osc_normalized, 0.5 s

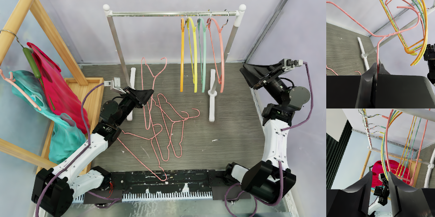R 336 -291 437, 79 57 22, 31 -7 -95, 31. L 328 66 310, 81 -58 8, -41 -46 79, 3. Camera -86 28 947, 46 -2 -89, -3 -100 1

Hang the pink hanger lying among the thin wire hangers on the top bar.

[0.000, 0.000, 0.000, 0.000, 0.000, 0.000, 0.27, 0.162, -0.171, 0.464, -0.412, -0.050, -0.067, 1.00]
